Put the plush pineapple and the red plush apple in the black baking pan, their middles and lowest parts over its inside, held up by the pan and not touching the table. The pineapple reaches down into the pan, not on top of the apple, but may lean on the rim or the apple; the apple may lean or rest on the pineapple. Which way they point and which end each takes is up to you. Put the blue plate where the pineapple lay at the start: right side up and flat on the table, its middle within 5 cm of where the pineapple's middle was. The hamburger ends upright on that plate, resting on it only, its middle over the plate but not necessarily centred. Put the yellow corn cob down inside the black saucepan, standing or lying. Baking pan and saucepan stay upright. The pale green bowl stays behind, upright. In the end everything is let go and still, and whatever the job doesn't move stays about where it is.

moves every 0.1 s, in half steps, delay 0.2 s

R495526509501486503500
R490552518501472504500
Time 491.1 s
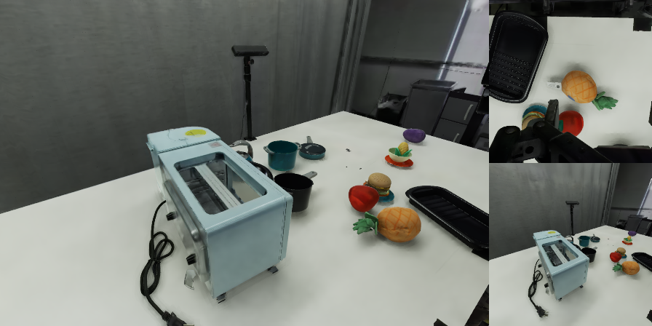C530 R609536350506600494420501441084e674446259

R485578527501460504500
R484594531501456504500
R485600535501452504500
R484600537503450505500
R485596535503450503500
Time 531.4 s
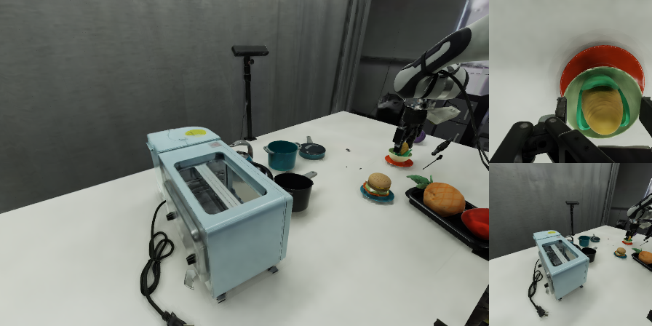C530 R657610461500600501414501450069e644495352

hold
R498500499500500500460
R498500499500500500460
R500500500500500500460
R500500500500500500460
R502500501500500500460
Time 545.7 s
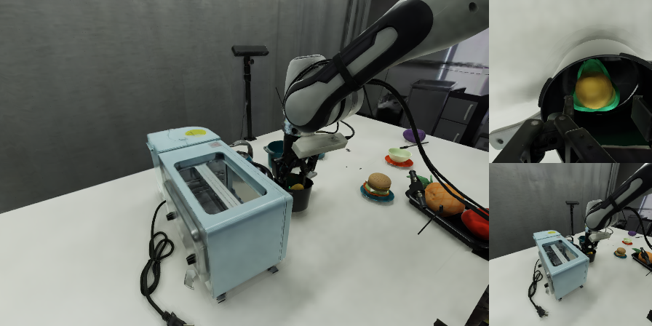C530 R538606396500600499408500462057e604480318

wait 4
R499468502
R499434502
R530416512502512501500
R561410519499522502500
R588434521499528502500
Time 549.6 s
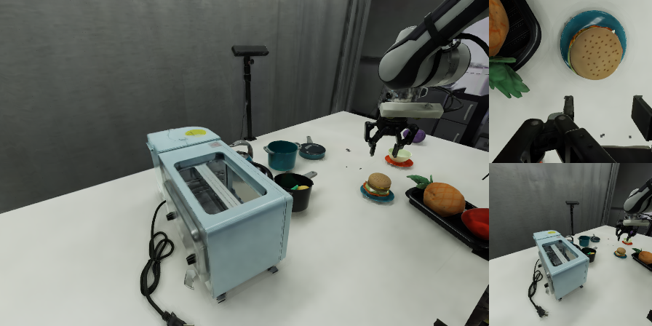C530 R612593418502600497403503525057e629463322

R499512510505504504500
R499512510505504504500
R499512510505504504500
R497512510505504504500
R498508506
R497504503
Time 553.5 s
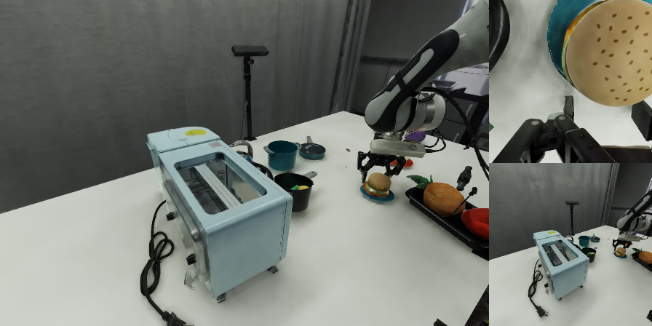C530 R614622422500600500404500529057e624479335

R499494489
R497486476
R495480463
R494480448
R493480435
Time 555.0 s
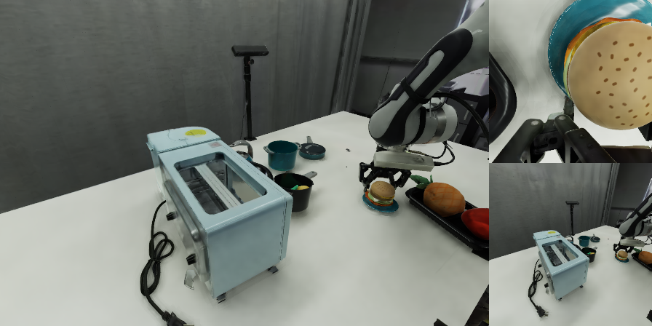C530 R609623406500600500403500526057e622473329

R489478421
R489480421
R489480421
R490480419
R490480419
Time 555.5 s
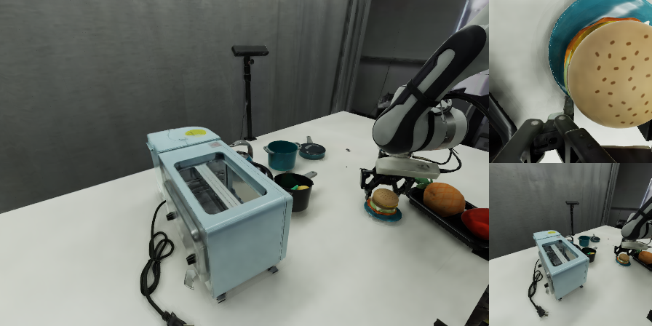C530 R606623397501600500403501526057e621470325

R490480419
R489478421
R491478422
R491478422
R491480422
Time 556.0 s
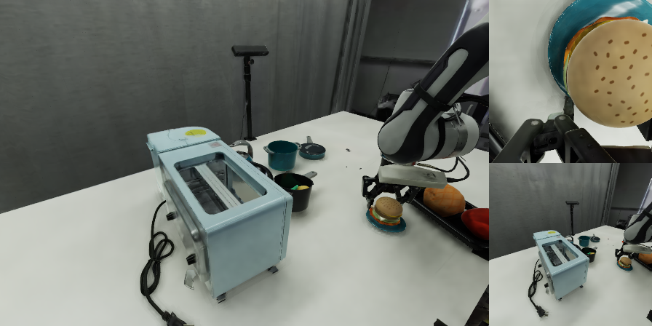C530 R603623387501600500403501526057e620467320

R493480431
R497480438
R505478466
R512474489
R514438502
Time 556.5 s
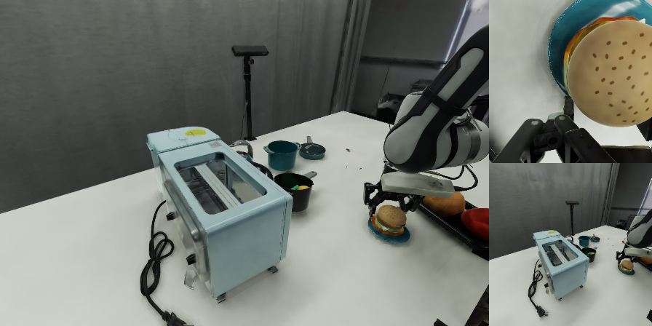C530 R601623379501600500403501526057e620464317

R517404507
R514362502
R508334488
R504368474495504503500
R504414459495504503500
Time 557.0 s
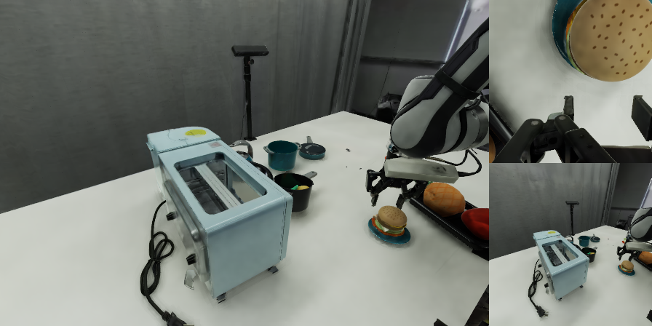C530 R603612384501600502404501527057e624460313

R511460453494504500500
R514488454492504498500
R515498461493504496500
R513498466495504496500
R508494473
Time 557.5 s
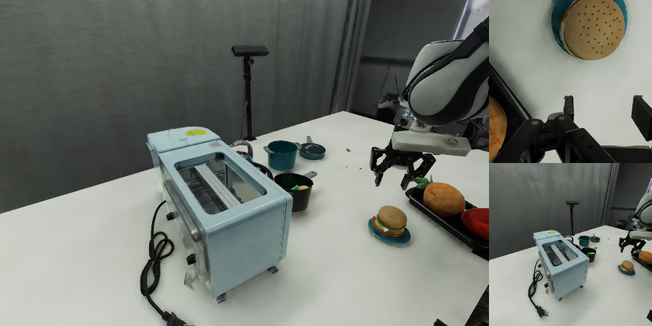C530 R602599384499600502404498527057e633452306

R504490480
R501488490
R501492496
R500496500
R501500503
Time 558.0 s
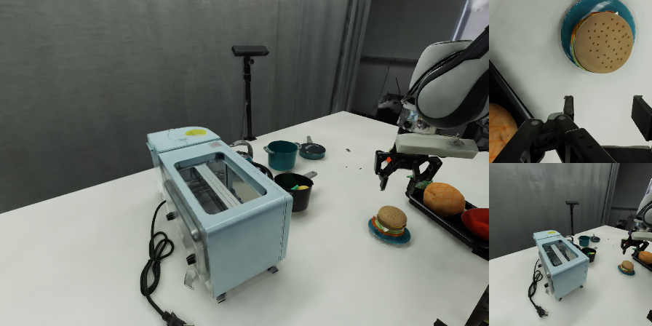C530 R603599380500600500404500529057e634451304

R499504504
R501504504
R499504504
R499504504
R499504504
R499504504
R499504504
R499504504
R499504504
R499502504
R498502506
R498500506
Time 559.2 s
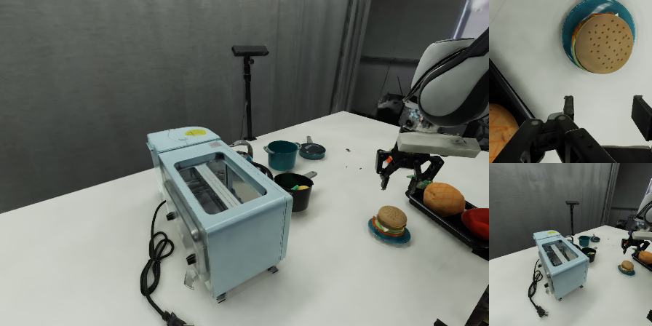C530 R603598380500600500404500529057e635451304

R496500505
R499500504
hold
hold
hold
hold
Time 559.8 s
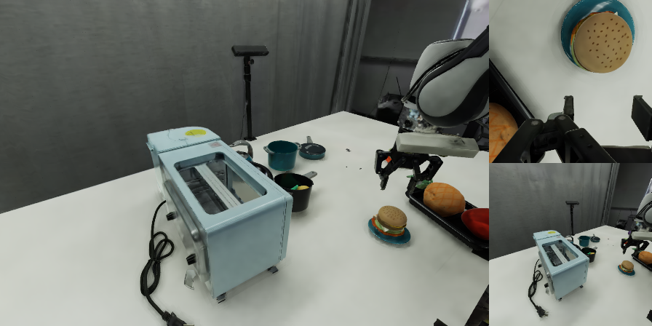C530 R603598380500600500404500529057e634451304

hold
hold
hold
hold
hold
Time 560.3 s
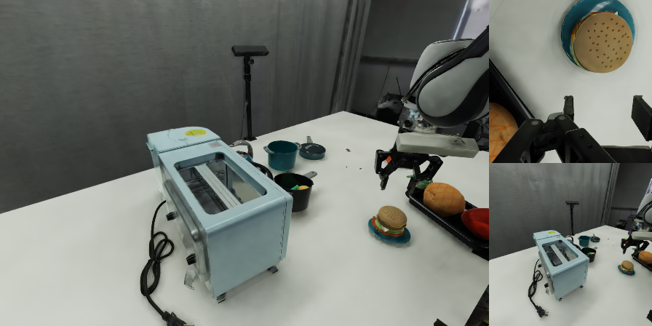C530 R603598380500600500404500529057e634451304

hold
hold
hold
hold
hold
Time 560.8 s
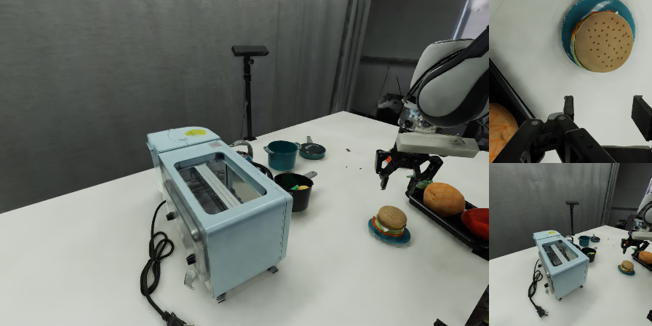C530 R603598380500600500404500529057e634451304

done
